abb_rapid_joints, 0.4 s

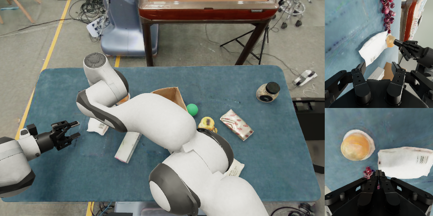R joints 27 62 22 -60 -14 130 102, 621 289 84, 7 22 -97, -97 23 -1, 1. L joints 23 17 16 -142 -84 116 6, 451 383 106, 58 -64 -51, 51 -20 83, 60. Camera 230 -15 859, 41 2 -91, 2 -100 -1
T_ROB_R: MoveAbsJ [26.7,62.5,21.5,-59.9,-14.4,130.3,102.1], vmax, fine, tool0;
T_ROB_R: g_MoveTo 1.3;
T_ROB_L: MoveAbsJ [22.5,16.9,15.9,-141.8,-83.7,115.9,6.1], vmax, fine, tool0;
T_ROB_L: g_MoveTo 59.7;

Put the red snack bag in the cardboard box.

T_ROB_R: MoveAbsJ [26.3,63.7,22.1,-59.9,-13.6,132.5,102.1], vmax, fine, tool0;
T_ROB_R: g_MoveTo 0.0;
T_ROB_L: g_MoveTo 59.6;
